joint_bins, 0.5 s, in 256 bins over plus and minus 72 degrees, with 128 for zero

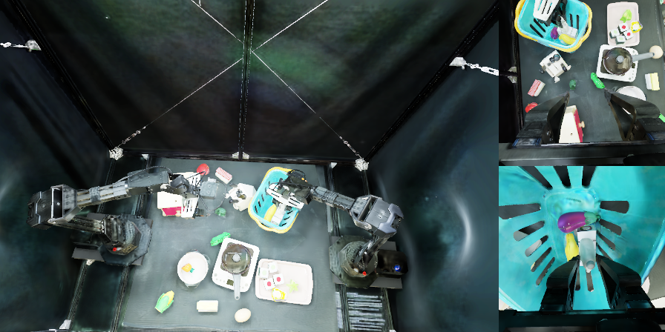R joints -32 9 19 0 64 84, 182 -159 85, -2 -5 -100, -42 -91 5, 25. L joints 21 -21 22 -11 58 24, 98 127 267, 1 -54 -84, -100 0 -2, 61. Camera -240 6 1236, 46 -1 -89, 8 -100 5

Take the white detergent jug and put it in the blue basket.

128 128 128 128 128 128 171 128 128 128 128 128 128 255
